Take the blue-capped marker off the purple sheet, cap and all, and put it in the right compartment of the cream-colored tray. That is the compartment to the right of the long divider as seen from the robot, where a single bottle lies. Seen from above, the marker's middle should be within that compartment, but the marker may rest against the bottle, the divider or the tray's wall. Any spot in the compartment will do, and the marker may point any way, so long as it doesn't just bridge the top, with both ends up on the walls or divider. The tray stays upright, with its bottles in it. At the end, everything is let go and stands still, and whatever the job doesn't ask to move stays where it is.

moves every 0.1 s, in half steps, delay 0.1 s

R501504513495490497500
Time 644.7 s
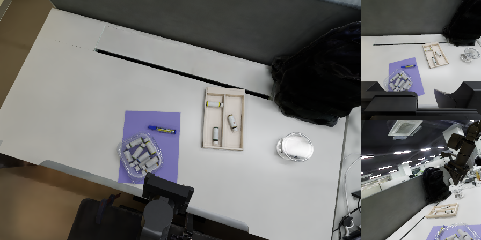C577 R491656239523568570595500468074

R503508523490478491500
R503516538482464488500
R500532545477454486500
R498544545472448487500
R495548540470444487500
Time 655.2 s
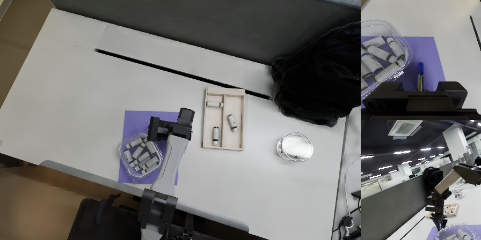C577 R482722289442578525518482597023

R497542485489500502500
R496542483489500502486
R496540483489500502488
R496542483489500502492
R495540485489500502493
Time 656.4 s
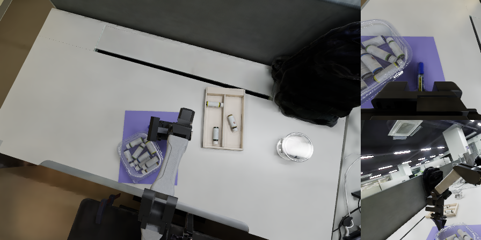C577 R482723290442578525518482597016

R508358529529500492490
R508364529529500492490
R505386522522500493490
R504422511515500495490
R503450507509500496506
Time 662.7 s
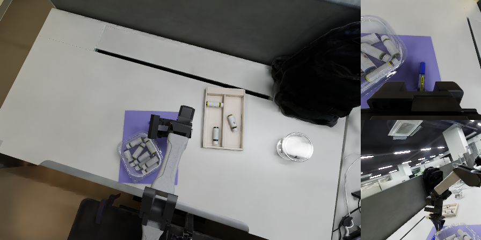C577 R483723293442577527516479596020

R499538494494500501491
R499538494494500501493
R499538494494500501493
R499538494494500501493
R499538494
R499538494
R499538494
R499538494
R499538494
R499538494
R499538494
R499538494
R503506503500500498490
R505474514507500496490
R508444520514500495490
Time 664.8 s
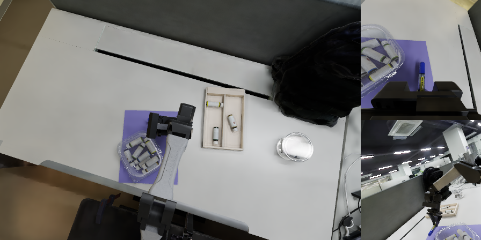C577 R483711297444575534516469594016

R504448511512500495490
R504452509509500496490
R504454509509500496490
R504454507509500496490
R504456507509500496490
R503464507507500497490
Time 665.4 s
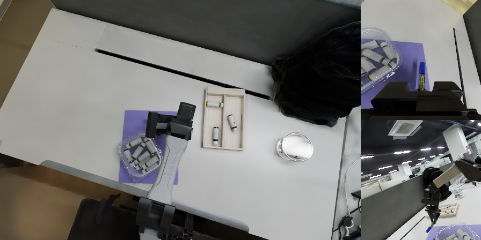C577 R484708298445575536516467593016

R501484502
R502504500
R500512498
R500512498
R500510498
R500510498
R500510498
R500510498
R500510498
R500510498
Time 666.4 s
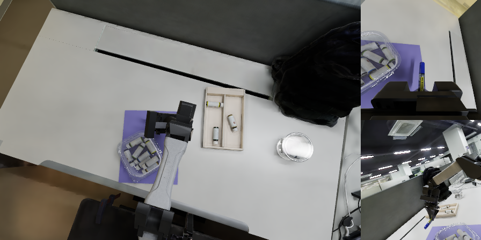C577 R484703299446574539515463592016

R499512498
R499512496
R499516494
R499516496
R499514496
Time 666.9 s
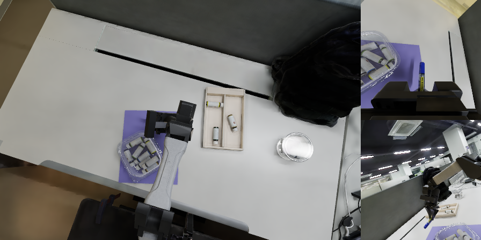C577 R484703299446574539515463592016

R499508496
hold
R500494500
R500494500
R528492503500510498490
R554490505500522498490
R581490507500532498490
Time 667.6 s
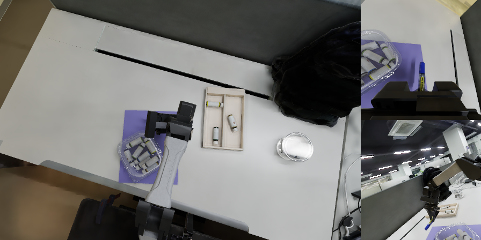C577 R484705298446575538516465592016

R601490509502542500490
R598488513504540499490
R600488513504542499490
R594490512504542501490
R579490512506538501490
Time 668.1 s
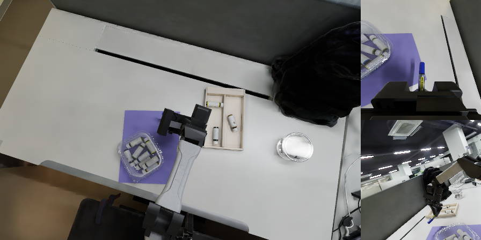C577 R500705297454576546535468588016

R584492511506540501490
R595494508506544501490
R585496506506540501490
R590498501505542503490
R593502497505544503490
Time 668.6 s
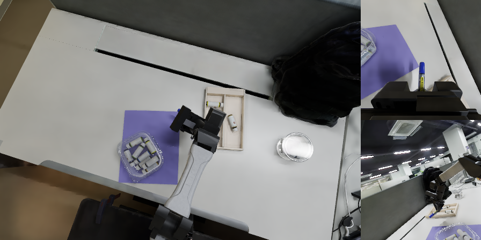C577 R515704296465576555553468578016

R579504496503538505490
R584508491503540505490
R589510488504542507490
R578512492505538505490
R585516487504540507490
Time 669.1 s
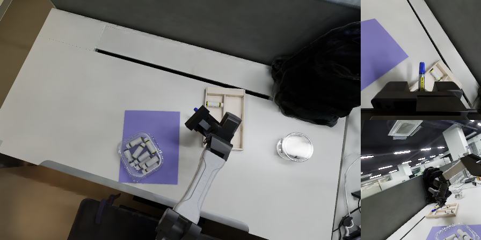C577 R529703294477575562570468564016

R586522483504544507490
R574524484503538507490
R576526481504538509490
R572526482504536509490
R568526483504536509490
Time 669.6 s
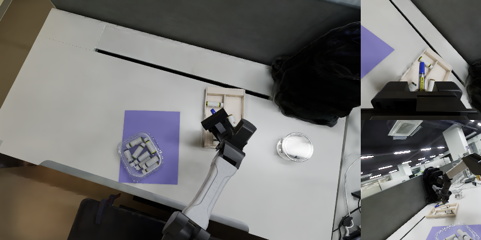C577 R543704290489573567583469547016

R555522486504530507490
R545522490505526505490
R536524494505520505490
R530528493503518505490
R529532490501516504490
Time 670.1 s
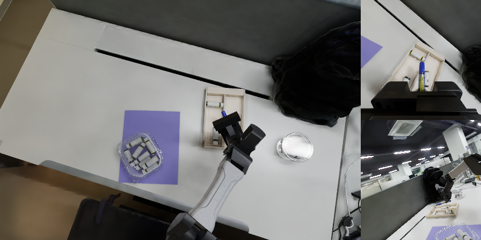C577 R551706287496572569589471535016

R527532488501516506490
R527532488501516506490
R527530490501516504490
R527528490501516504490
R522522495503512503490
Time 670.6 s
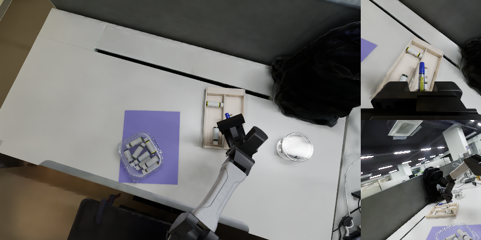C577 R554708285499573568592473530016

R517522496503510503490
R513520497501508502490
R511520496501508502490
R509520496501506502490
R509520496501506502490
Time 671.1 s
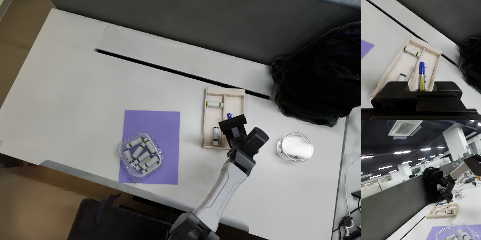C577 R556709285501573569592473527016

R509518496501506502490
R507512497
R504506499
hold
R499496504
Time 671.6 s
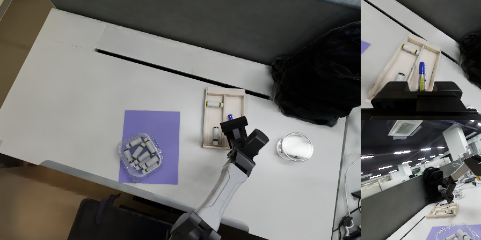C577 R557712284502572569594474524016

R500496502
R498498501
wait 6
R501508494498496501490
R503520486495492503490
R502532484495492505490
R500538482492490506490
R496536483492492506490
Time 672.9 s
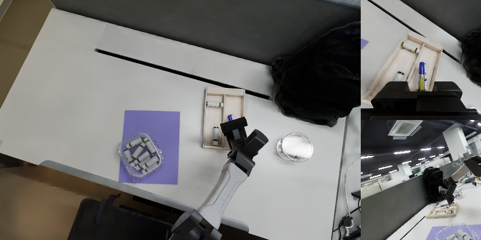C577 R558715283501573568594475525016

R490532489494492507490
R487524493496492507490
R487522495496492507490
R487524493496492507490
R487524493496494507490
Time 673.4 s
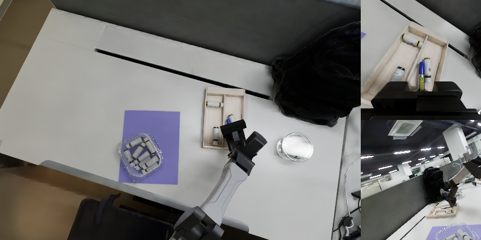C577 R557722281499576565594479527016

R489516495497494505490
R487518495496494507490
R487518495496494507514
R487518495497494505512
R487518495497494505511
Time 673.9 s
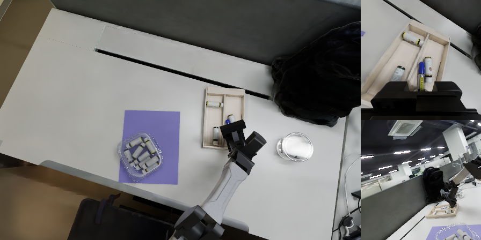C577 R558723281499576565594479527024

R483522492496494507500
R486520490496494507500
R486520490496494507500
R483520492496494507500
R488494497499494504500
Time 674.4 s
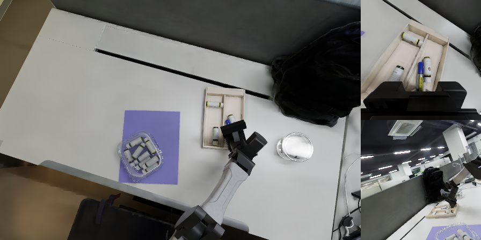C577 R558723281498576565594479528027

R493468503502496500500
R501424502507498496500
R507384506512500491500
R508344492517500490514
R507346496517500488514
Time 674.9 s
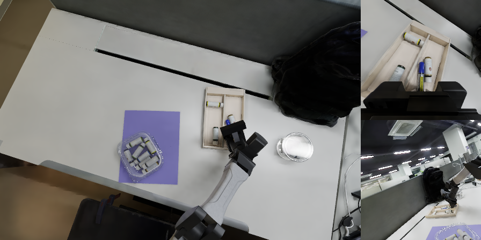C577 R557722281497576565593479529030

R509356504517500488507
R515344495520500484500
R507358463515500489511
R498354432512500493510
R503368445512502493505
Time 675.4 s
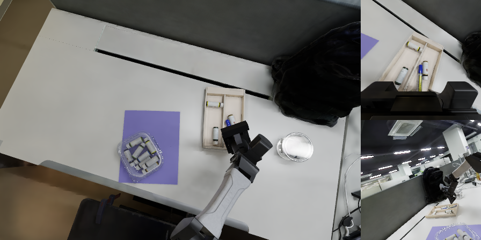C577 R556708277497574567593477529048

R508388473513502489500
R507416497513500489500
R500440500510498492500
R497442503510498492500
R499438504510498492500
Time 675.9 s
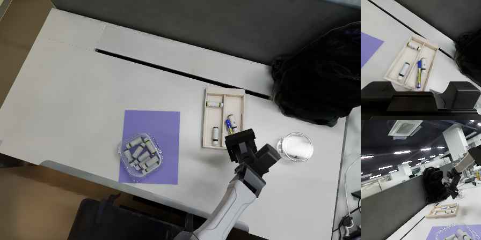C577 R557701271499573568593476527049

R503438505510500492500
R504440507510500492500
R503456505508500494500
R503482503
R501502502
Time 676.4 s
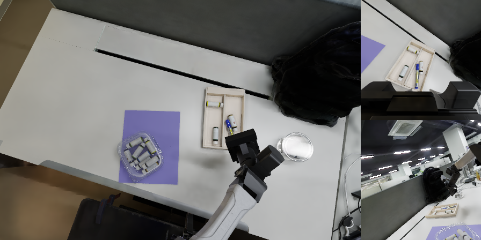C577 R557692271501570571592472527049

R502514500
R502514500
R502514500
R501514502
R502514500
R502514500
R502512500
R502512500
R502512500
R502512500
R500512500
R500512500
R500508500
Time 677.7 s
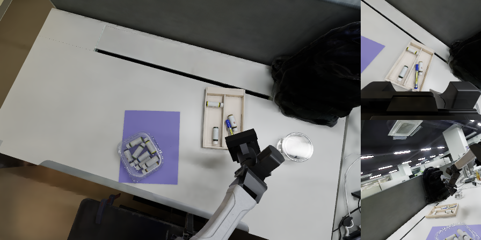C577 R558692272501570572592471527049

hold
hold
hold
hold
R500496500
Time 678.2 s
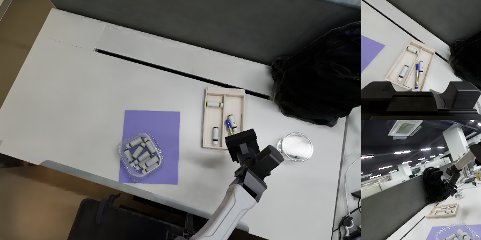C577 R558693271501570571592472527049

hold
hold
hold
hold
hold
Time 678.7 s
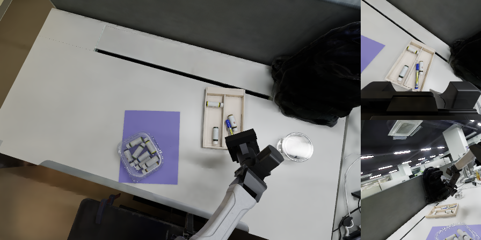C577 R558693271501570571592472527049

hold
hold
hold
hold
hold
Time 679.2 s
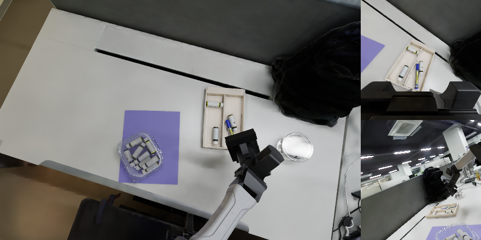C577 R558693272501570571592472527049

done
